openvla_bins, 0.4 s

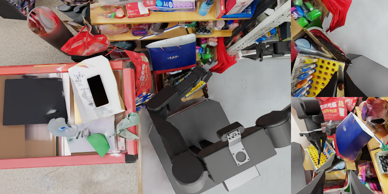R 540 -241 1196, -91 5 42, -1 -100 9, 34. L 374 -145 1352, 47 -10 88, 75 57 -33, 9. Camera 1654, 0 -8 -100

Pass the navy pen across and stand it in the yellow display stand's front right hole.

128 128 128 128 128 128 90 129 133 140 128 128 128 0
